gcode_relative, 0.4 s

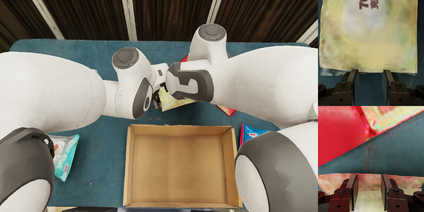R 539 -127 70, 1 0 -100, -94 -35 -1, 25. L 482 9 68, 8 -23 -97, -94 -35 1, 26. Camera 160 -12 849, 35 1 -94, 5 -100 0

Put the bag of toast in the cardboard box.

T1 G91 G1 X-2.3 Y-0.7 Z60.0 A0.9 B0.3 C-0.2 S25.2
T2 G91 G1 X-2.7 Y1.1 Z60.2 A0.0 B0.0 C0.0 S25.4
